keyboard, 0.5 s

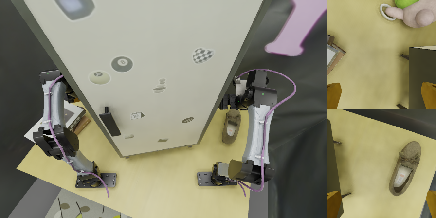R 321 670 440, -2 88 47, 100 1 2, 93. L -373 725 514, 18 93 31, 96 -23 13, 84. Camera 985, 1 85 52, 100 -1 0

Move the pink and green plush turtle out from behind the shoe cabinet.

L> d45 f58 w78 k10 q7 l16 x2
